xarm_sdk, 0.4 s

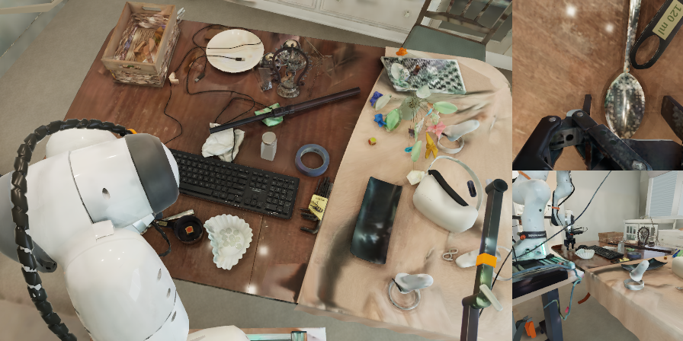R 367 230 18, -2 0 -100, -94 -35 2, 74. Camera 34 -129 1065, 45 1 -89, 0 -100 0
arm.set_servo_cartesian([367.0, 229.9, 18.3, 179.1, 0.1, -69.7])
arm.set_gripper_position(709)

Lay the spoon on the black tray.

arm.set_servo_cartesian([367.7, 232.4, 16.8, 180.1, 0.0, -70.3])
arm.set_gripper_position(712)
